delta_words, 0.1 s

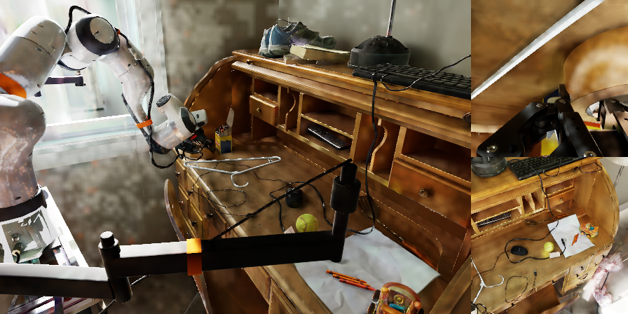R -108 542 1280, 45 76 47, -75 3 67, 27. Camera 751, 0 41 91, 100 0 0

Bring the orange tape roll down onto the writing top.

R left 7 down 2 away 5 tipaway 2 tipleft 1 close 27
